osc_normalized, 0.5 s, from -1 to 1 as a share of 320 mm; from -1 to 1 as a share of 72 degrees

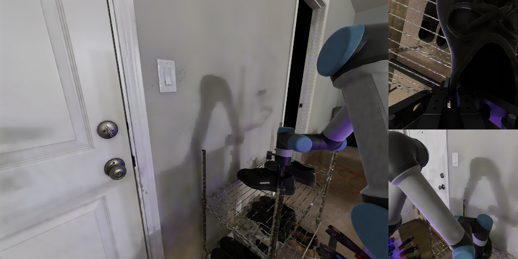R 464 -219 -41, -7 14 -99, 43 -89 -15, 8. Camera 154 553 466, 79 -55 -26, -58 -81 -4

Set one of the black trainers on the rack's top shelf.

[0.063, 0.070, -0.001, 0.002, -0.002, 0.283, 1.00]
